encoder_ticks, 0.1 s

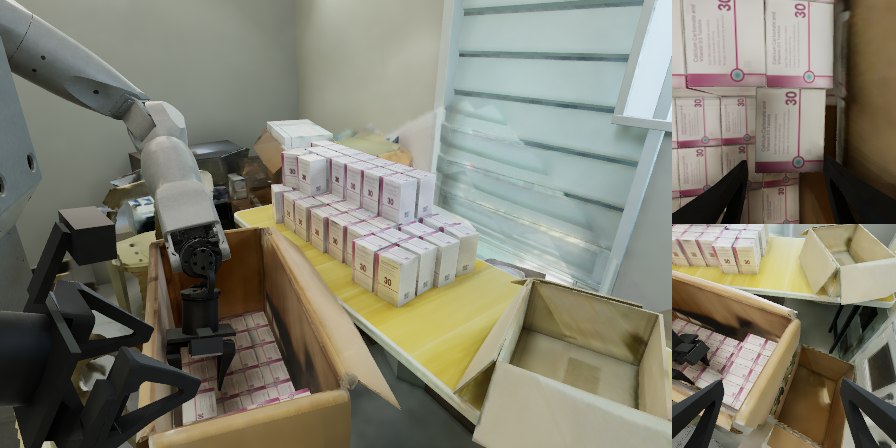R joints 43 -25 -39 132 -20 -37 44, 350 -405 220, 76 37 -53, 44 -90 -1, 89. L joints 50 22 -98 -93 46 50 13, 352 -152 -55, -12 -39 -91, -98 -8 16, 56. Camera 407 -699 457, 28 87 -40, 95 -30 0
2532,1768,1605,3551,1816,1627,2550,89,2613,2299,937,995,2577,2620,2195,56

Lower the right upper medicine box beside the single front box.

2532,1768,1605,3551,1816,1627,2550,89,2638,2352,948,931,2583,2632,2201,57
